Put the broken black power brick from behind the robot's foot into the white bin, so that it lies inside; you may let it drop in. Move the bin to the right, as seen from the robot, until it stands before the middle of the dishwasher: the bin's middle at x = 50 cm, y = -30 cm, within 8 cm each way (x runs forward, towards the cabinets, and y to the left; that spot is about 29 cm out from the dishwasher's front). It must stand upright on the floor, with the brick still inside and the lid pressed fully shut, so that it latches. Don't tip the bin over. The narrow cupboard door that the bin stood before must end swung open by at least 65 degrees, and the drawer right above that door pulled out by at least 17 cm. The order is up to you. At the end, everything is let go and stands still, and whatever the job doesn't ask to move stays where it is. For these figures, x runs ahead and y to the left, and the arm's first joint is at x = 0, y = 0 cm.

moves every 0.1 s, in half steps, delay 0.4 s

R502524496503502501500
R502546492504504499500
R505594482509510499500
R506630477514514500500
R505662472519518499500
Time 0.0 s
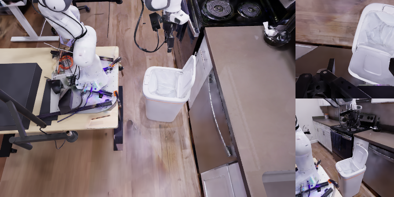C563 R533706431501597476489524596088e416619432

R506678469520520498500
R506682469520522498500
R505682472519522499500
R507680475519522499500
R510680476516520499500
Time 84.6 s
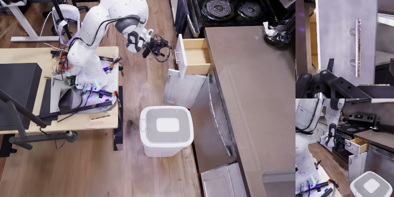C563 R546771480589544486455589497088e473639428

hold
hold
hold
hold
hold
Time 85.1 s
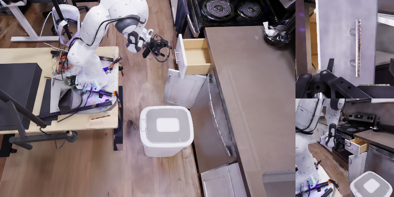C563 R546771480589544486455589497088e473639428

done
